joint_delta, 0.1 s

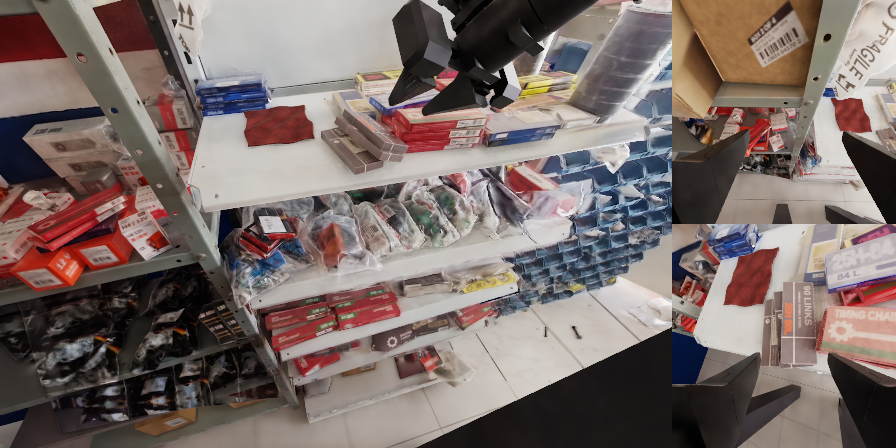R joints 24 94 54 -10 -9 23, 371 -111 91, 52 41 -75, 19 -91 -37, 62. L joints 0 68 73 -44 1 -1, 348 309 292, 77 -1 -63, 0 -100 1, 86. Camera 46 79 232, 68 -17 -71, -25 -97 0

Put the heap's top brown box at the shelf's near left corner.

R505521469561507510501
